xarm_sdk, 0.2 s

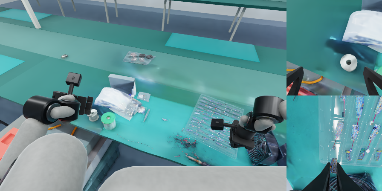R 323 -306 52, -4 -6 -100, 89 -45 0, 9. L 454 330 166, 73 14 -66, -2 -97 -23, 89. Base. Camera 64 63 599, 70 0 -71, 0 -100 0
right.set_servo_cartesian([322.8, -305.8, 52.3, -179.7, 4.1, 63.2])
right.set_gripper_position(89)
left.set_servo_cartesian([454.1, 330.5, 166.1, -161.0, -45.4, -14.7])
left.set_gripper_position(841)
base.move(0.0, 0.0, 0.0)

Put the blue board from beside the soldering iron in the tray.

right.set_servo_cartesian([323.9, -314.5, 47.5, -180.3, 4.7, 59.2])
right.set_gripper_position(57)
left.set_servo_cartesian([454.2, 330.8, 166.1, -161.0, -45.4, -14.6])
